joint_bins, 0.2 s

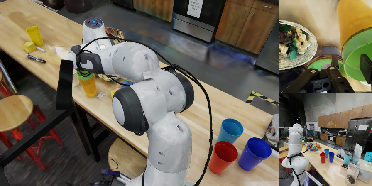R joints 23 14 32 -102 -6 137 -1, 428 574 184, 17 33 -93, -84 54 4, 35. Camera -196 -18 871, 61 31 -73, 44 -90 -1

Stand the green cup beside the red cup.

128 129 128 126 127 131 129 101
